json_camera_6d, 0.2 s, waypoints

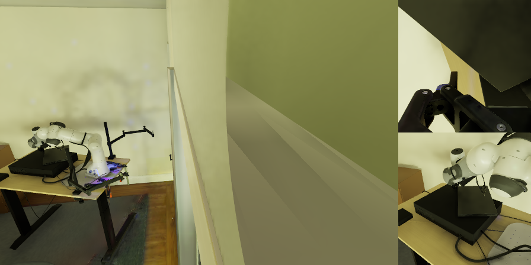R -1671 186 2360, -19 65 73, -38 64 -67, 75. Camera 1154, 0 -91 -41
{"arm": {"position": [-1.671, 0.186, 2.360], "rotation": [0.907, 0.402, -0.125, -0.377, 0.643, -0.667], "gripper": 0.075}}

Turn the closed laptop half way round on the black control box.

{"arm": {"position": [-1.630, 0.185, 2.393], "rotation": [0.893, 0.389, -0.227, -0.441, 0.653, -0.615], "gripper": 0.075}}
